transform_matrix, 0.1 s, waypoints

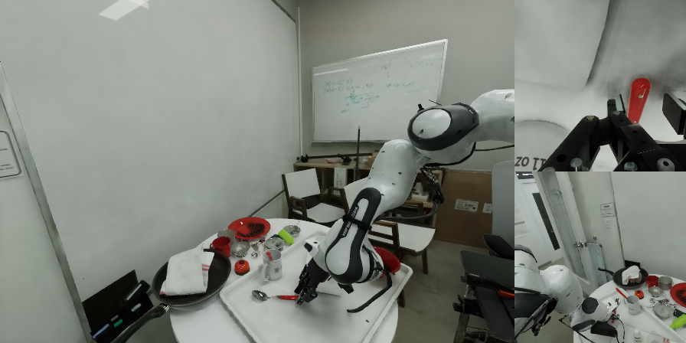R 643 -11 24, 47 22 -85, -44 90 -1, 40. Camera 405 559 647, 54 -81 -25, -84 -54 -6
matrix: -0.763 -0.441 0.473 0.643 -0.382 0.897 0.221 -0.011 -0.522 -0.011 -0.853 0.024; gripper: 0.040

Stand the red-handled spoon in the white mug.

matrix: -0.762 -0.443 0.472 0.649 -0.375 0.896 0.237 -0.011 -0.528 0.003 -0.849 0.015
